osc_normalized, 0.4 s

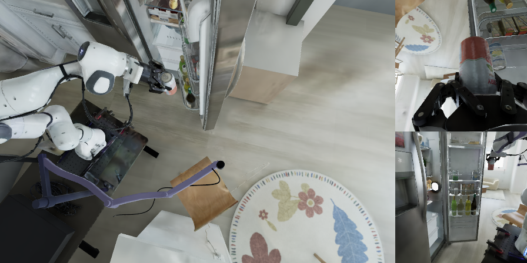R 418 442 1289, 59 40 -70, -57 82 0, 67. Camera 727 164 2054, -11 19 -98, 86 51 0

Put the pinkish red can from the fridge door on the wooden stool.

[0.250, 0.053, -0.124, -0.018, 0.008, -0.043, 0.40]
